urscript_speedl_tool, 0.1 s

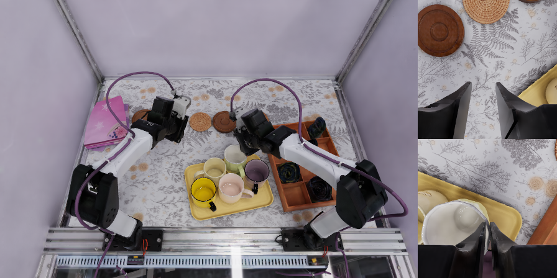R 117 853 480, -34 79 50, 83 -1 56, 7. L -122 841 539, 32 74 59, 88 1 -48, 32. Camera 976, -1 86 52, 100 1 0

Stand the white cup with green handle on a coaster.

speedl(in_tool([0.025, 0.003, -0.028, -0.05, -0.03, 0.01]), a=5) # right
rq_move(255) # right
speedl(in_tool([-0.004, -0.002, 0.000, 0.00, 0.00, 0.00]), a=5) # left
rq_move(161) # left
